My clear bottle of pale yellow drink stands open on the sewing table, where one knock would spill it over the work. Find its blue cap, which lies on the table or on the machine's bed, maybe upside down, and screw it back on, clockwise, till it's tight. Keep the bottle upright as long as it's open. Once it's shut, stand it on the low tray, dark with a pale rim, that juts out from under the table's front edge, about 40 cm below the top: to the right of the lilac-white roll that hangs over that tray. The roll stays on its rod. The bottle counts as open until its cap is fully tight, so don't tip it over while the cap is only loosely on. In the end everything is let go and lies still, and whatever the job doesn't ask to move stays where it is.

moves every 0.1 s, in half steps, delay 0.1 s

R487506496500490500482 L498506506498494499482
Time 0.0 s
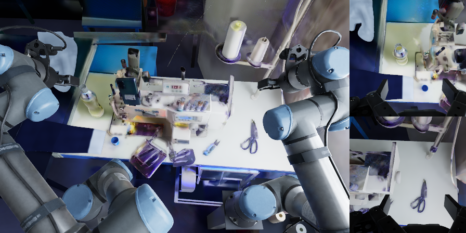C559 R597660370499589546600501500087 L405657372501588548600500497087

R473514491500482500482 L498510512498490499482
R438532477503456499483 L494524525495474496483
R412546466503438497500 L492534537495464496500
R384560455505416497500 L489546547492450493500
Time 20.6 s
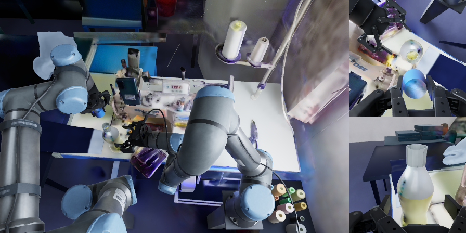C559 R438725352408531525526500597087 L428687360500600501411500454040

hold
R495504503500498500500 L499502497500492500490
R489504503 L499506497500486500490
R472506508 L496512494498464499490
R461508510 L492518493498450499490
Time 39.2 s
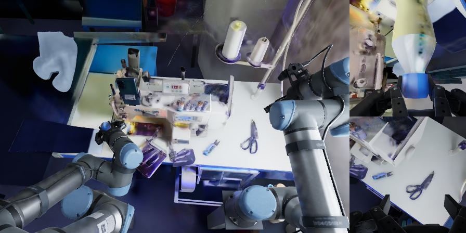C559 R601674360483594529586500551087 L427710358445553565423499436040

L516410489501506498490
L558422460503520499490
L590450437503532499490
L620476418502544501490
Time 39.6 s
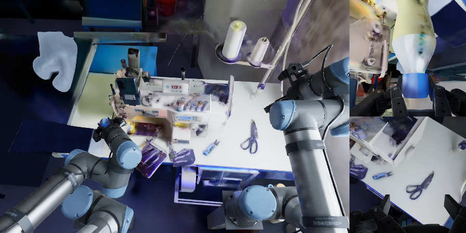C559 R601674360483594529586500551087 L435698352453553570417499445040

L621476416500544500490
L623478415501546498490
L621478414501544498490
L621486416501544498490
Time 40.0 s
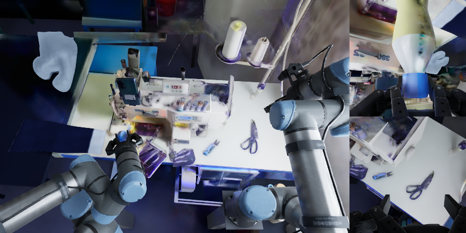C559 R601674360483594529586500551087 L458695336475554581404499471040

L620494420501542498490
L617510427501540498490
L614518430503538499490
L609532437502534501490
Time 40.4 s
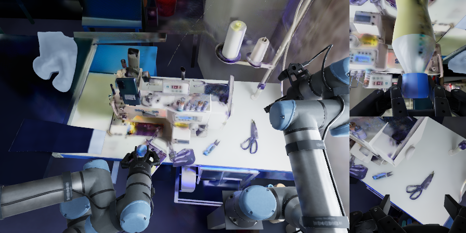C559 R601674360483594529586500551087 L479696322497554584400500497040

L606542441500532500490
L604558448500530500490
L603568450501530498490
L597584456500526500490
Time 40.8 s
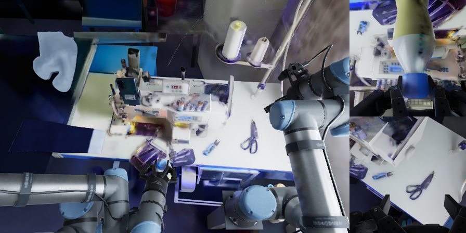C559 R601674360483594529586500551087 L498706312514553583401500516040

L593594461500524500490
L589608468500522500490
L587616472500520500490
L585622473500518500490
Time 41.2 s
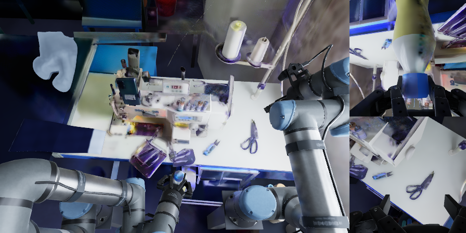C559 R601674360483594529586500551087 L515725306526554580405500530040

L587620472500518500490
L587620472500520500490
L587620472500520500490
L585620480500520500490
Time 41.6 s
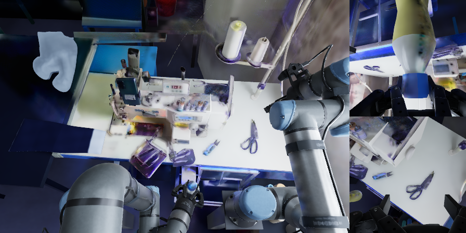C559 R601674360483594529586500551087 L531747301535554577409500542040

L582622483501518498490
L575624497500516500490
L569628508500516500490
L563630525500514500490
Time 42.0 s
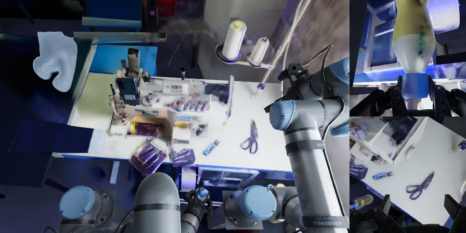C559 R601674360483594529586500551087 L545770300543554572414500551040

L559632532501514498490
L550622546504516499490
L543612554506520500490
L528588560509522499490
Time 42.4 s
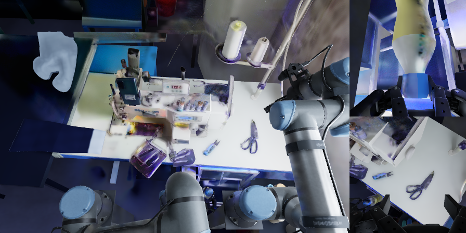C559 R601674360483594529586500551087 L554793307551553568420499560040

L517572556509520497490
L507554536507512498490
L504550518
L503534505
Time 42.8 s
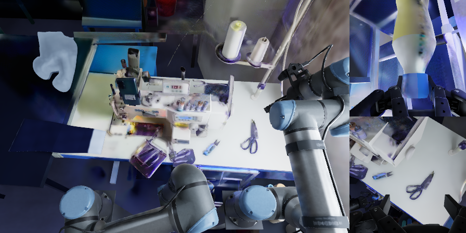C559 R601674360483594529586500551087 L557804314557550565426497567040

L501524504
L501508503
L501504503
hold
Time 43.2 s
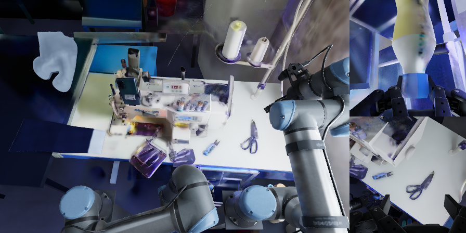C559 R601674360483594529586500551087 L557808315557550565426497567040

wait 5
L500502500
hold
L500504500
L500504500
L500506500
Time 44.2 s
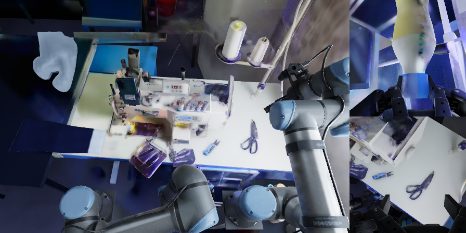C559 R601674360483594529586500551087 L557808315557549566426497567040

L500506500
L500506500
L500506500
L500506500
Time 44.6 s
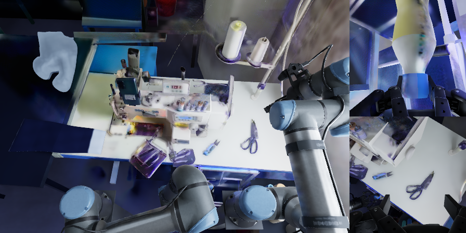C559 R601674360483594529586500551087 L557809315557549566426497567040

L500500500
hold
L500498500
hold
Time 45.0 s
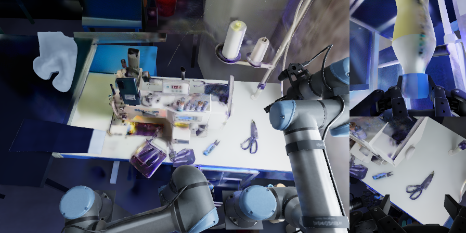C559 R601674360483594529586500551087 L557809315557549566426497567040

hold
hold
hold
L500498500501500498524
L500498500501500498524
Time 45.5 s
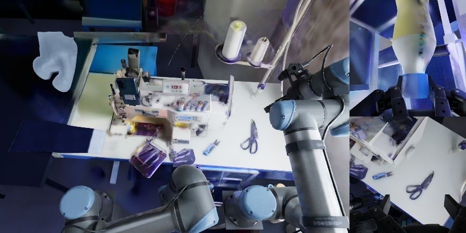C559 R601674360483594529586500551087 L557809315557549566426497567040

L500500500501500498524
L498504499499500502517
L498504499500500500505
hold
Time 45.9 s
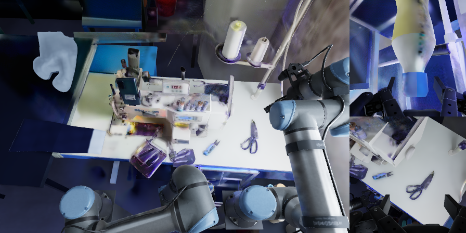C559 R601674360483594529586500551087 L557809315557549566426497567064

hold
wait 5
L494498494
L487494487
L468488468
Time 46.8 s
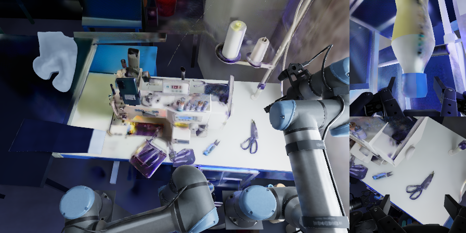C559 R601674360483594529586500551087 L556809314557549566426497567064

L456482454
L447476444
L447474444
L461480458
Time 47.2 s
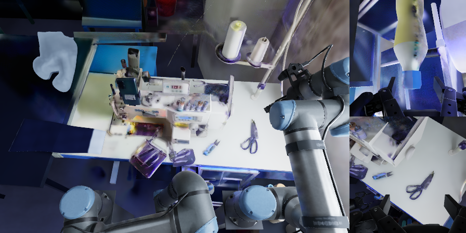C559 R601674360483594529586500551087 L547805305557549566426497567064

L474486470
L491492489
L496494494
L502496501
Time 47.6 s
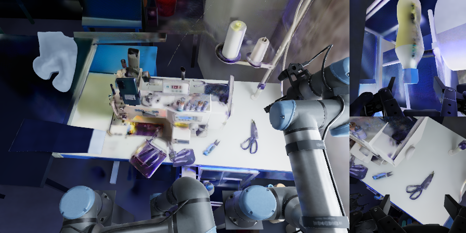C559 R601674360483594529586500551087 L544804302557549566426497567064

hold
hold
hold
hold
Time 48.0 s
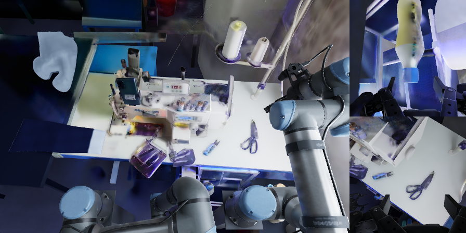C559 R601674360483594529586500551087 L544804302558549566426498567064

hold
hold
hold
hold
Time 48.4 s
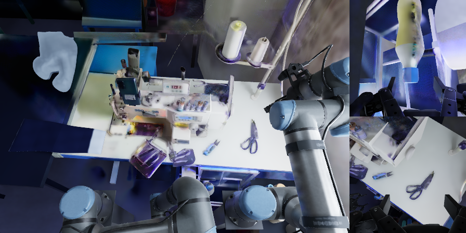C559 R601674360483594529586500551087 L544804302558549566426498567064

hold
hold
hold
hold
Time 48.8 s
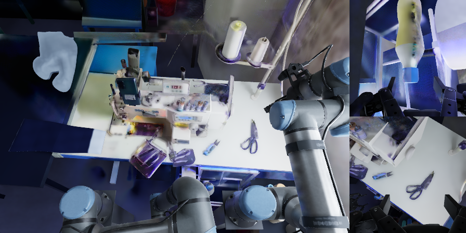C559 R601674360483594529586500551087 L544804302558549566426498567064

done
